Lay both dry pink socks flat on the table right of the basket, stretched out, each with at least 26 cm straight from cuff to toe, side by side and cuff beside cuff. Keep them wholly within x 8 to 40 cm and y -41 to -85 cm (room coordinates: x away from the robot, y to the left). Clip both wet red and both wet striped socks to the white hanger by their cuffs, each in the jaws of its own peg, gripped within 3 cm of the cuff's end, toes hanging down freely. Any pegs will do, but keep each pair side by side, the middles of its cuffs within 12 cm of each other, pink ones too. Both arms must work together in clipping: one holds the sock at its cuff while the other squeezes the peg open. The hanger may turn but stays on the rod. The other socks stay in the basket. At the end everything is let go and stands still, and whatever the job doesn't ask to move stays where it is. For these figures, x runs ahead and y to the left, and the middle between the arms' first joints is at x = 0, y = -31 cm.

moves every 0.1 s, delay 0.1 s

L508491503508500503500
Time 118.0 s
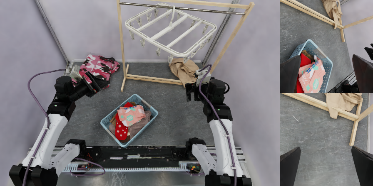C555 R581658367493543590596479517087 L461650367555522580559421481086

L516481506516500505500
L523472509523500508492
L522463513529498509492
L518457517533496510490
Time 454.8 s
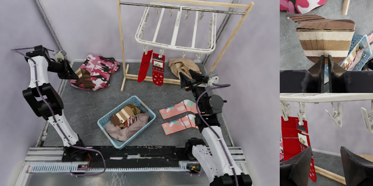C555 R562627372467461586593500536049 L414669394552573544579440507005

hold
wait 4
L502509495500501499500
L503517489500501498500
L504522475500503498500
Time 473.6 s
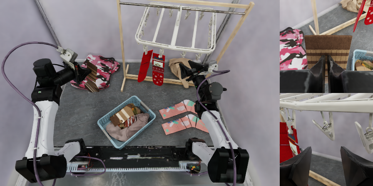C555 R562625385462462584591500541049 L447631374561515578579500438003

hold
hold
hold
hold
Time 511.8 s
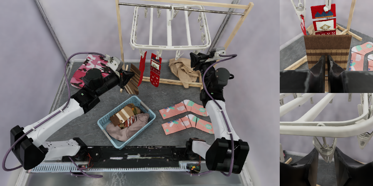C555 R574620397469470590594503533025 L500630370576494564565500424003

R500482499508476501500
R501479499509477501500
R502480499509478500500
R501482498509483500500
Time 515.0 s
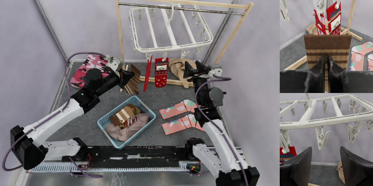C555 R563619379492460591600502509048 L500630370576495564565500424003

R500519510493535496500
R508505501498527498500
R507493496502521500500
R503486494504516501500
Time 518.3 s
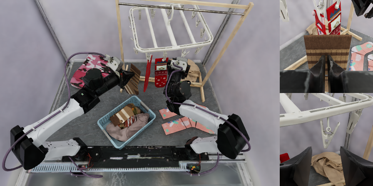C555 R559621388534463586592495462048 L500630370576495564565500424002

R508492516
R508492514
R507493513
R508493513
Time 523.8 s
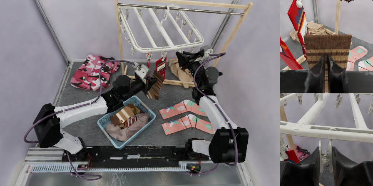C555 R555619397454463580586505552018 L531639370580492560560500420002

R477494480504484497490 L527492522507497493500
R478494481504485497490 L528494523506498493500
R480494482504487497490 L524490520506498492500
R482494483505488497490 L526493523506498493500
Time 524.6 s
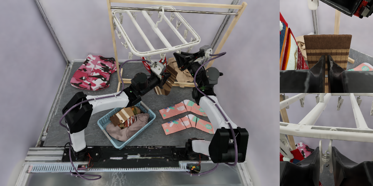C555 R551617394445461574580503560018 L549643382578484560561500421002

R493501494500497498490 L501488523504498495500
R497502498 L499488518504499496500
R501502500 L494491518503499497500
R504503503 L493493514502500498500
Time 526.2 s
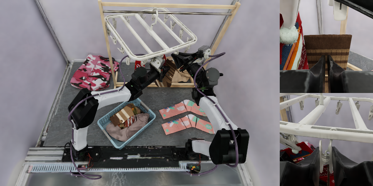C555 R548616391441461570576499564018 L547641392577480560562502421002

R503503504 L498496503
R503504504 L498496502
R502504504 L499497500
R502504503 L500497500
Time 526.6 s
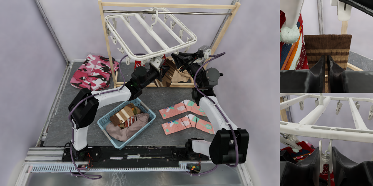C555 R548616391441461570577500564018 L547641393577479560562501422002

R502504503 L500497500
R502503503 L500497500
R502503503 L500497500
R502503503 L500497500
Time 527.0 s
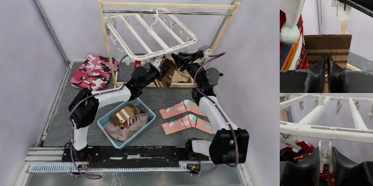C555 R548616391441461570577500564018 L547641393577479560562501421002

R502503503 L500497500
R502503503 L499498500
R502503503 L499498499
R501503503 L499498499
R501503502 L499498500
R501503502 L499498500
R502502502 L500498499
R501502502
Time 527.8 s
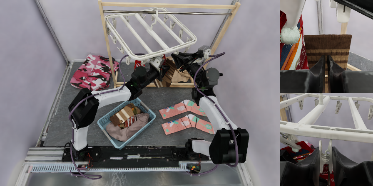C555 R548617391441461571577500564018 L547641393577479560562501421002

hold
hold
hold
hold
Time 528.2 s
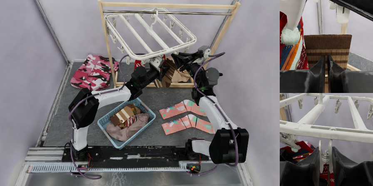C555 R548617392441461571577500564019 L547640393577479560562501421002

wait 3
L504501491
L509503483
L512506476
L515508470
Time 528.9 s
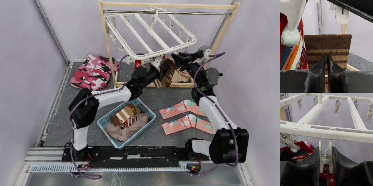C555 R548617392442461571577501564019 L548640392576477561562500422002

L514510464
R499499498 L509512463499499503500
R499494496 L498508461497498506500
R499493496503499499490 L489502459496497507500
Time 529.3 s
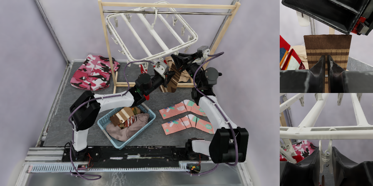C555 R548619393442463573578503563019 L553641380578476558560499420002

R499493495503499499490 L482497457495497509500
R499494495503499499490 L480498456494497510500
R498494495503499499490 L485508468494497511500
R499494496 L485512468494498512500
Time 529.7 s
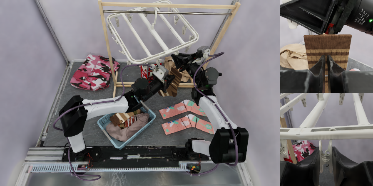C555 R548619393442463572577503563019 L548630367577476559560497420003

R500494497 L485521469493498514500
R500494497 L487531473492498516500
R500494497 L485525468493498515500
R500494497 L482519467494498515500
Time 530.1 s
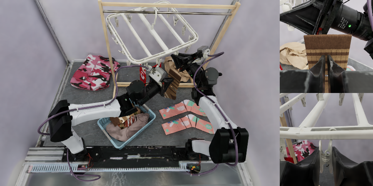C555 R548618392442463572577502563019 L544626358578479560560496420003

R501495498 L482521470494498515500
R500496499501504500490 L477520469494497515500
R498498499501508500490 L473521470494497515500
R499498499500510500490 L475527475494496516500
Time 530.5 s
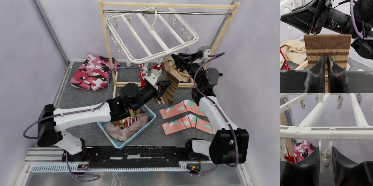C555 R548617392443462572578500562019 L538621348578482560561495421003

R497501500499513501490 L468530480495495516500
R498507502497514501490 L463533487495494515500
R499511506496514501490 L464539491495494516500
R501515507495516501490 L461537494495494515500
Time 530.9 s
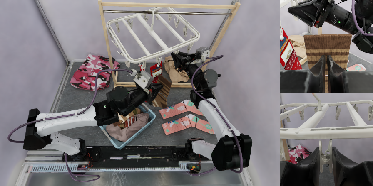C555 R546613389449458575584497555019 L526618343576485563563495423003

R502515508494517501490 L460536495496494514500
R501515506494516500490 L465539496496494515500
R500513503495516500490 L463539497495494515500
R500513502496516500490 L464538498495494515500
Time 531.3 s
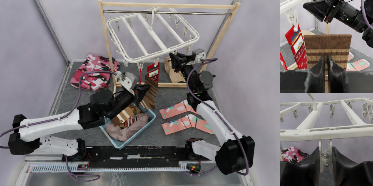C555 R545614389459459581590498544018 L514617341573486567567494426003

R498513501496516500490 L466540499495495515500
R500514503496513500490 L477540500495496515500
R499513502496515499490 L490540503496497514500
R497513499496517499490 L501541504496498515500
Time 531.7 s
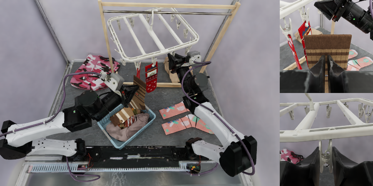C555 R543614388468459585594498535018 L503616340571486569569494428003

R493512496496519500490 L504542504496498514500
R493512496496519500490 L505541504496498514500
R499511500497516500490 L505539504496498513500
R502511503497515499490 L504534503496499512500
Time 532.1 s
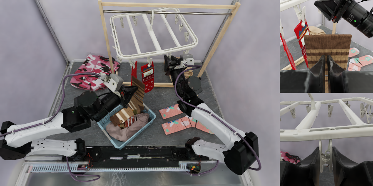C555 R538615384477459588597498524018 L504621340571491570570496429003

R503510503497514500490 L502522502498500508500
R499509500497513500490 L500510500499500505500
R498508501498510500490
R498507501498510500490 L498494500
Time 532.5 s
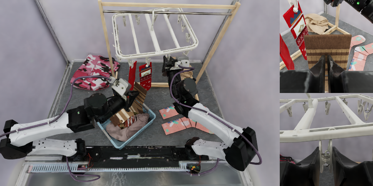C555 R537615384485460590599497515018 L505629341571500571571502429003

R498506501498510500490 L499492500
R497505500498508501490 L499491500501500497500
R498505501498506501490 L499492500501500497500
R500503502498505501490 L499492500
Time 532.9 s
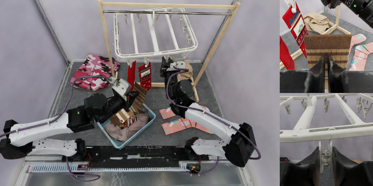C555 R537616383490460591600497509018 L505629341571500571571502429003

R501502502499503501490 L499493500
R499503502 L500494500
R497503502 L501494500
R497503502 L501495500
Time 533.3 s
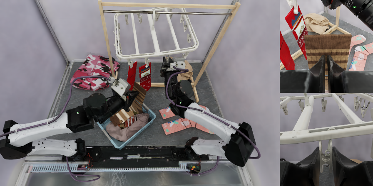C555 R538616384494460591600498506018 L505628341571499571571502429003

R497502501 L500496500
L501497500
R500498499 L500498500
R500498500
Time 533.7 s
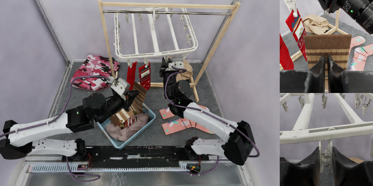C555 R537617384494461592600498506018 L505628341571498571571501429003

R500498500
hold
hold
hold
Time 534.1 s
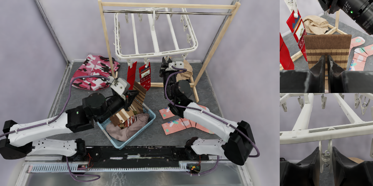C555 R537617384494461592600498505018 L505627341571498571571501429003

hold
hold
hold
hold
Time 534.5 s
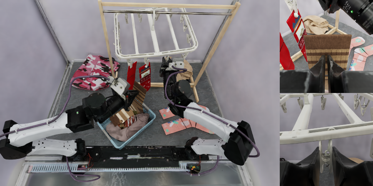C555 R537617384494461592600498505018 L505627341571498571571501429003

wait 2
R499500500500500499526
R499500500500500499526
R499500500500500499524
hold
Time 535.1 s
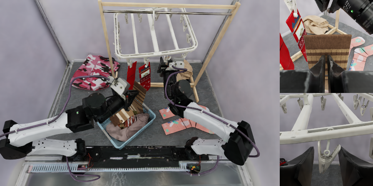C555 R537617384495461592600498505042 L505627341571498571571501429003

hold
hold
hold
R500506490
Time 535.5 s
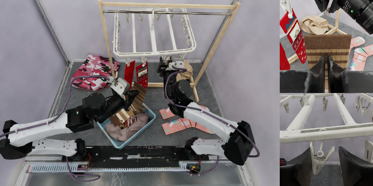C555 R537617384494461592600498505043 L505627341571498571571501429003

R501510480
R503515471
R508520467
R516520469499501502500
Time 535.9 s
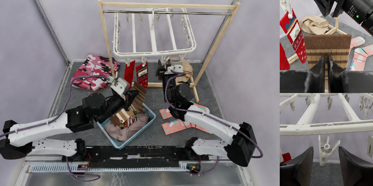C555 R535618377490461591599496509043 L505627341571498571571501429003

R521520472499500502500
R532517481499493502500
R539515490498487501500
R540516497497481500506
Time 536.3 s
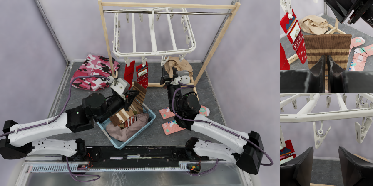C555 R542619369488458590599498512043 L505627341571498571571501429003

R532522502495476498506
R505532504492476496500
R491539511489472494500
R487539513488470496500
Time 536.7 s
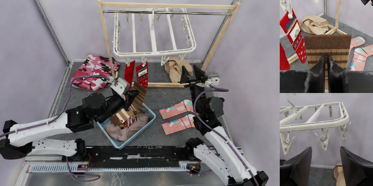C555 R559616367478453586597498524048 L505627341571498571571501429003

R499531512490474498500
R497524507492479500500
R491519504494479501500
R491513502497481502500
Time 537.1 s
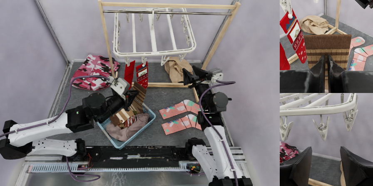C555 R561621371462461584592497540048 L505627341571498571571501429003

R501509504498486503500
R505508506498489503500
R504507504499489503500
R504505503500490503500
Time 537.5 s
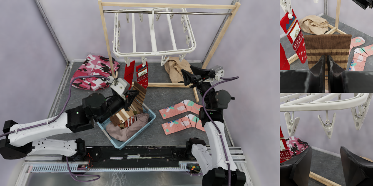C555 R562622372454462580587498549048 L505627341571498571571501429003

R505504503500491503500
R504503501501493503500
R503502500501496503500
R502501498501498503500
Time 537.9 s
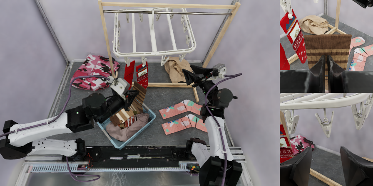C555 R563623374447463576582499557048 L505627341571498571571501429003

R503503499
R504503500500501503500
R505504501499502503500
R505505502499502503500
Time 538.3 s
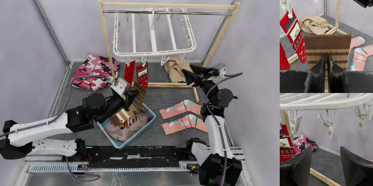C555 R563622373446461574581498559048 L505627341571498571571501429003

R504506502499502502500
R504503502
R503500502
R503498502
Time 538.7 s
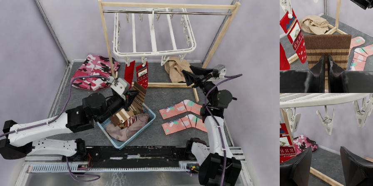C555 R563624374447461575581500558048 L505627341571498571571501429002

R502499501
hold
hold
hold
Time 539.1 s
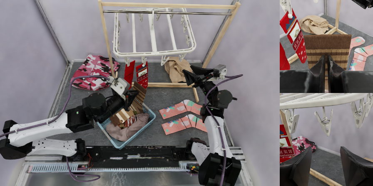C555 R564624374448461576582501557048 L505627341571498571571501429002

hold
R495495505 L509501505
R490490510499499500500 L519502510502500499500
R487485515499498500500 L527502514502500498500
R483479517 L531500516503500496500
R484480519500498499500 L531497516504501495500
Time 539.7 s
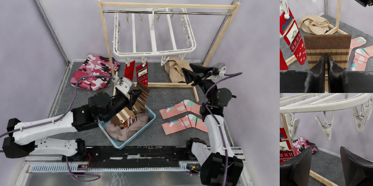C555 R561621376447460575581501558048 L511632344570501572572502430002

R484482519 L529490515506501493500
R484483518 L527483515507502491500
R485482516 L529482515507502491500
R486484515 L528485514506502492500
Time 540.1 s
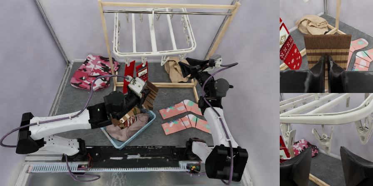C555 R557617383446461575581503559048 L520634349569498572572502431002

R488487513 L525486511506502493500
R489488511 L521486509506502493500
R491490507 L513485505505501494500
R492490503 L510485505505501494500
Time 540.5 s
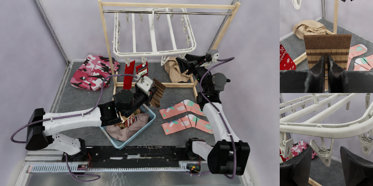C555 R555616387447462576581503558048 L528634352570495571572502430002

R494492501 L509486504504501495500
R494492500501498498500 L509487505504501495500
R494492499502498498500 L510490505504501496500
R493492499502498498500 L509492505504501496500
